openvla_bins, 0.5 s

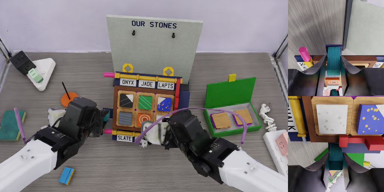R 115 84 796, -23 -24 94, 7 -97 -23, 22. L -127 61 813, 5 -23 97, 8 -97 -24, 22. Camera 861, 1 -54 -84

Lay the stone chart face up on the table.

121 171 116 67 123 133 0 121 170 118 68 124 131 0
